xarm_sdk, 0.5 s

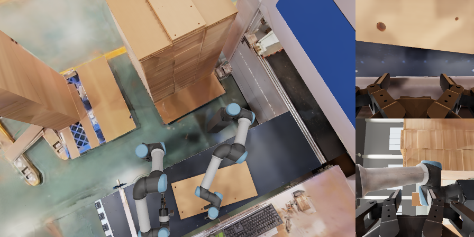R 400 -422 251, -94 34 0, 1 1 -100, 44. L 764 -123 68, 34 -3 -94, 4 100 -2, 85. Camera 196 -194 1941, -18 8 -98, 42 91 0
right.set_servo_cartesian([400.1, -421.7, 251.5, -90.2, -0.4, 70.0])
right.set_gripper_position(444)
left.set_servo_cartesian([764.2, -123.1, 68.1, -178.9, 20.2, 178.1])
left.set_gripper_position(847)

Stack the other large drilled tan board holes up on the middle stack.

right.set_servo_cartesian([400.0, -421.5, 251.5, -90.3, -0.5, 70.1])
right.set_gripper_position(446)
left.set_servo_cartesian([754.2, -165.1, 65.3, -180.1, 22.2, 171.4])
left.set_gripper_position(850)
